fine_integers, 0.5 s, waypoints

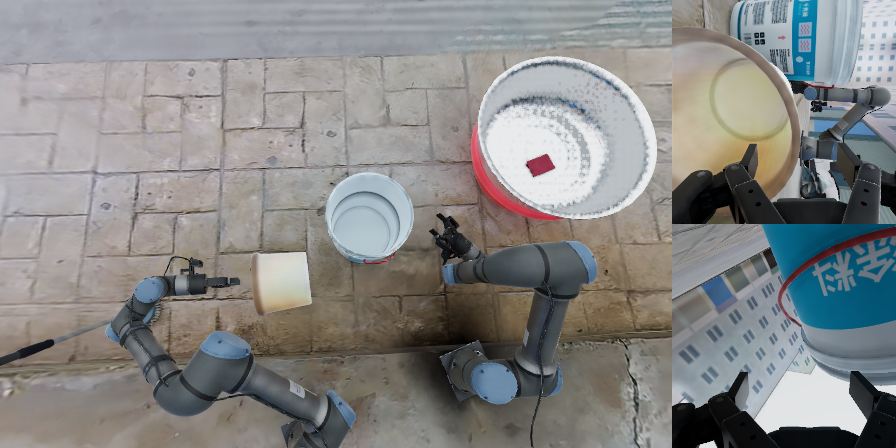R 550 -427 220, 83 48 27, -55 72 42, 88. L 612 357 251, -29 -94 -18, -4 -18 98, 73. Camera 399 51 1555, 21 -8 -97, -37 -93 0
55010,-42694,22022,-522,13402,8286,8760,61170,35663,25109,17401,-2518,-2234,7319

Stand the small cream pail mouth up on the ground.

55000,-42695,21998,-509,13415,8290,8760,59292,29306,24205,17411,-2565,-2208,7331
